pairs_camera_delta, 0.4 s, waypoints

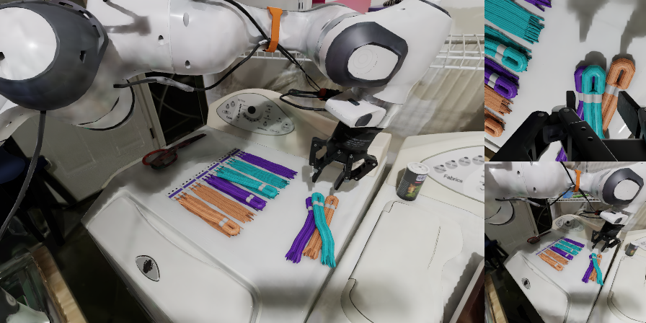R 193 44 551, -21 76 61, 94 32 -8, 48. Camera 446, -8 -82 -57

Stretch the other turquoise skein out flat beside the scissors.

position x=+0 y=+20 z=+49 rotation rx=-0.1 ry=+0.8 rz=-1.3 grip=+1
